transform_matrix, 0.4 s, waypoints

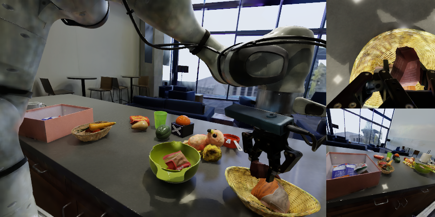R 317 -539 132, -1 0 -100, 69 72 0, 43. Camera -127 -444 382, 89 39 -23, 41 -91 4
matrix: -0.724 0.689 -0.008 0.317 0.689 0.725 0.001 -0.539 0.007 -0.005 -1.000 0.132; gripper: 0.043

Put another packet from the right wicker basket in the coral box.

matrix: -0.750 0.661 -0.012 0.319 0.661 0.751 -0.002 -0.494 0.008 -0.010 -1.000 0.167
